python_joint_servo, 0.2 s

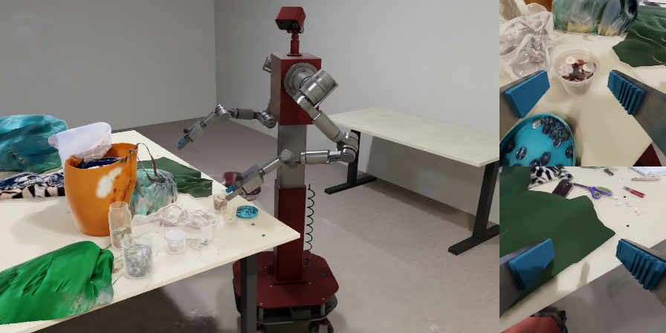R joints 115 -87 72 77 -6 -53 -158, 525 -376 108, 76 0 -65, 0 -100 0, 74. L joints -44 -95 127 -116 69 34 -50, 305 246 70, 82 -6 -57, -8 -100 -1, 73. Torso joints 305. Base. Head 51 47. Camera 434 2017 843, -12 -93 -34, -99 12 0
right.servo_j([2.001, -1.518, 1.254, 1.347, -0.109, -0.928, -2.764])
right.gripper.move(0.074)
left.servo_j([-0.773, -1.656, 2.209, -2.019, 1.205, 0.591, -0.873])
left.gripper.move(0.073)
torso.move(0.305)
base.move(0.000, 0.000, 0.000)
head.move(0.888, 0.819)

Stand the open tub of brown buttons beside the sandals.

left.servo_j([-0.797, -1.655, 2.180, -1.978, 1.201, 0.566, -0.895])
left.gripper.move(0.074)
head.move(0.886, 0.819)
